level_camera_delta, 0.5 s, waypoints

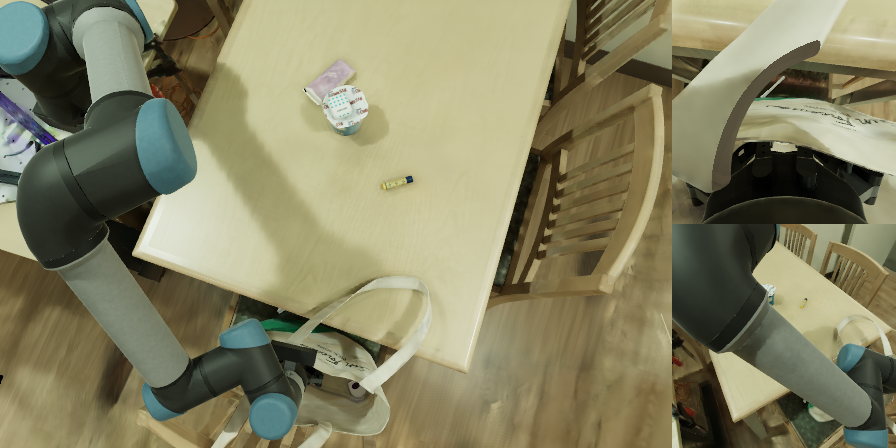R -88 1179 -38, 6 96 27, 98 0 -21, 29. Camera 1119, 0 97 23, 100 0 0

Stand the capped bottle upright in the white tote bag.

R500519507500500500517
